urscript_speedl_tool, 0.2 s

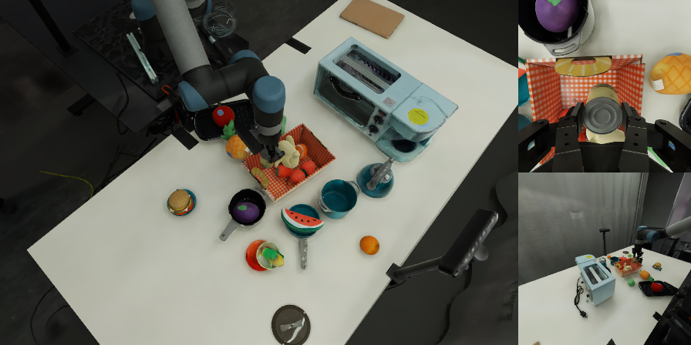R 26 884 516, 0 100 1, -59 -1 81, 39. Camera 1066, 0 89 45, 100 0 0

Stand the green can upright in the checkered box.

speedl(in_tool([0.003, 0.001, 0.060, 0.01, 0.05, 0.00]), a=5)
rq_move(255)
